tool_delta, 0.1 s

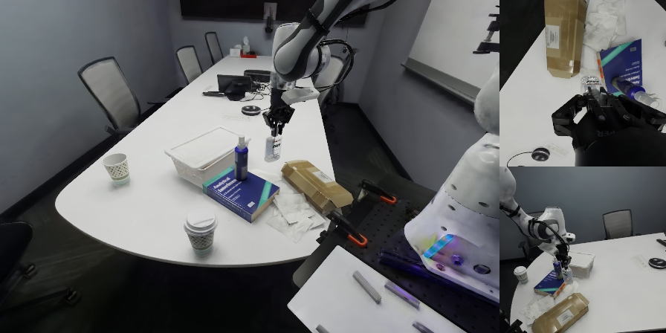R 115 381 774, -1 100 0, -82 -1 -57, 25. Camera 607, 2 57 82, 100 -4 0

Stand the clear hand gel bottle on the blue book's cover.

R527534491500500486475
